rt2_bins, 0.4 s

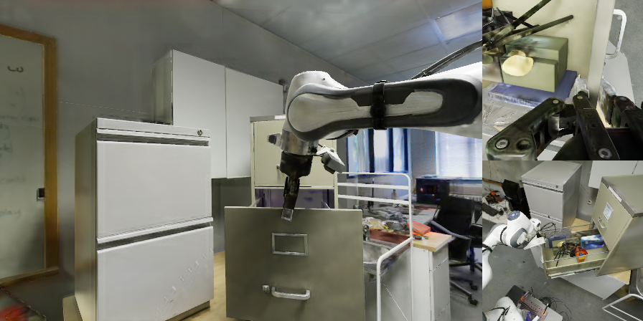R 472 58 416, 31 -8 -95, -63 73 -27, 19. Camera 36 510 545, 82 -58 2, -58 -82 -2

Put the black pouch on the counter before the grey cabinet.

0 137 118 148 127 128 128 49
